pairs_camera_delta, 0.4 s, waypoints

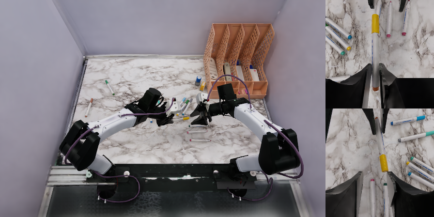R 145 45 907, -92 22 33, -2 -86 51, 38. L 43 55 926, 81 18 55, 14 86 -50, 12. Camera 959, 0 -48 -88

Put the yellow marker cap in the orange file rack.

R: position x=-14 y=-4 z=-6 rotation rx=+1.0 ry=-1.4 rz=+0.2 grip=+1 | L: position x=+10 y=-8 z=-19 rotation rx=+1.9 ry=+7.0 rz=+3.5 grip=-12
